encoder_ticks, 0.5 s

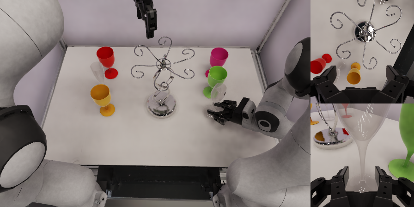R joints -16 20 -4 -156 103 114 141, 397 -252 52, 52 75 -41, 82 -57 0, 44. L joints -7 -10 -21 -99 -3 89 -3, 430 55 503, 0 0 -100, -94 -35 0, 85. Camera -98 9 947, 50 2 -87, 3 -100 -1
1871,2270,2000,274,3225,3348,3647,44,1972,1930,1808,925,2009,3060,2013,85

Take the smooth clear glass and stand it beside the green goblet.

1867,2257,1994,268,3212,3352,3650,47,1972,1930,1808,925,2009,3060,2013,85
